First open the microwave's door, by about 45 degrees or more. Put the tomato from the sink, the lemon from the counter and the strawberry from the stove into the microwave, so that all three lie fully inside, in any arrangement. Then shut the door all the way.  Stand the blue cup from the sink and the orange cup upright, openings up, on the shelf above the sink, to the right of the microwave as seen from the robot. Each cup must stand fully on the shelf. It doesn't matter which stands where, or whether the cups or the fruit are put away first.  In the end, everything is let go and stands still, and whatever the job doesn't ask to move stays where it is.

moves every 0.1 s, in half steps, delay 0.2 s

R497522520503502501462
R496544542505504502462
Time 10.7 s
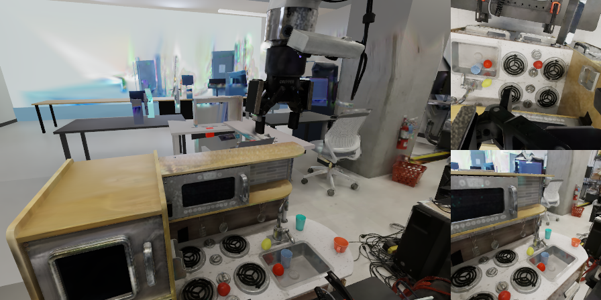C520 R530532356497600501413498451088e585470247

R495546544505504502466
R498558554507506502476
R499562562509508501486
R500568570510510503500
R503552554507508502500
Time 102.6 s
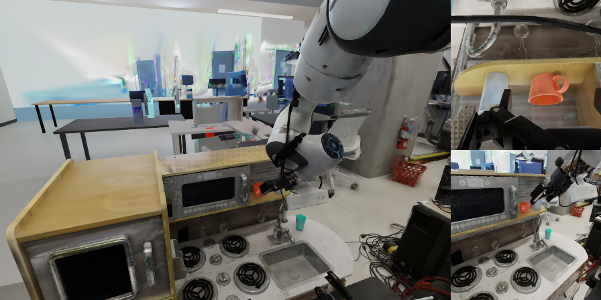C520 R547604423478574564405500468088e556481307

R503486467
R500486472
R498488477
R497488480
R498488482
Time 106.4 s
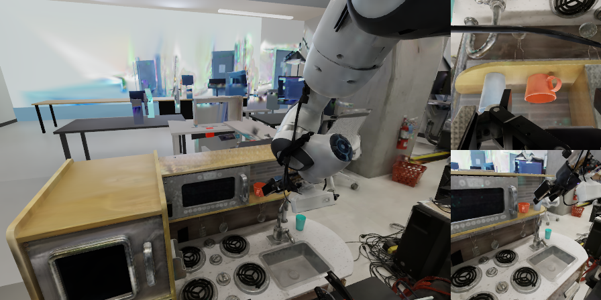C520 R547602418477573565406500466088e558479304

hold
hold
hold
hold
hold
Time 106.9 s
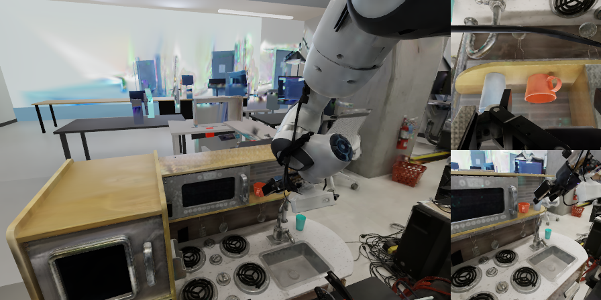C520 R547602418477573565406500466088e558479304

done
